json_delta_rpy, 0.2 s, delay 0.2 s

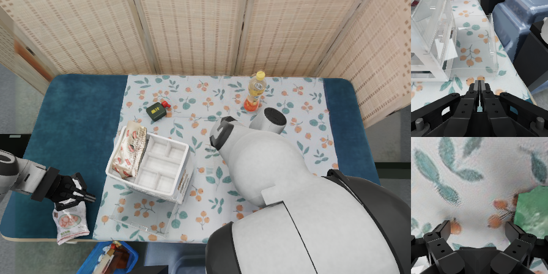R 451 -150 12, -12 24 -96, -70 -71 -9, 80. L 332 355 117, -24 -66 -71, -94 35 0, 2. Camera 203 -28 869, 40 -1 -92, -5 -100 -1

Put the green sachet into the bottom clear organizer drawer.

{"right": {"position": {"x": -8.3, "y": -8.5, "z": 0.3}, "rotation": {"roll": 0.5, "pitch": 0.4, "yaw": -0.5}}, "left": {"grip": 0.00}}
